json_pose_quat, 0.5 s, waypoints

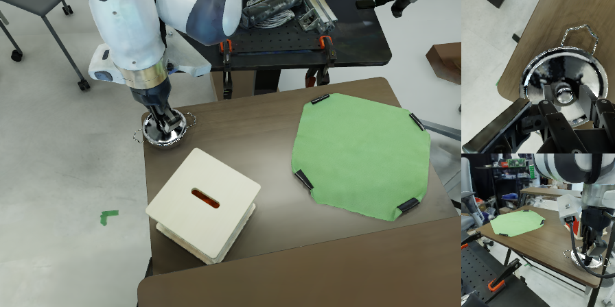R 538 -259 45, 0 0 -100, 77 64 0, 36. Camera 924 -115 642, -46 1 -89, 0 100 1
{"arm": {"position": [0.538, -0.259, 0.045], "rotation": [0.001, -0.427, -0.904, -0.002], "gripper": 0.036}}

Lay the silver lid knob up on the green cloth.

{"arm": {"position": [0.538, -0.259, 0.046], "rotation": [0.000, -0.426, -0.905, -0.002], "gripper": 0.000}}
